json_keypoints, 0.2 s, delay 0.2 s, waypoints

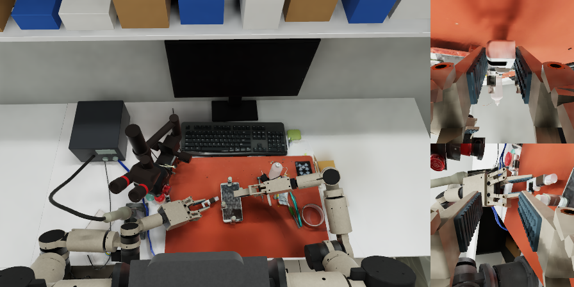R 337 -129 150, -5 93 -35, 20 -34 -92, 32. L 330 0 42, 38 -72 -57, 89 46 0, 24. Camera 7 -23 1190, 45 -2 -89, -3 -100 1
{"right": {"points": [343.4, -241.6, 192.1, 332.3, -120.7, 173.7, 342.5, -138.3, 125.7]}, "left": {"points": [284.6, 86.5, 110.7, 350.1, 9.8, 42.0, 310.9, -10.7, 41.9]}}

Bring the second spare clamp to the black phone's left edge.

{"right": {"points": [343.5, -241.6, 192.0, 332.4, -120.6, 173.8, 342.6, -138.3, 125.5]}, "left": {"points": [280.6, 88.9, 117.5, 344.1, 7.8, 53.6, 314.0, -8.4, 53.4]}}
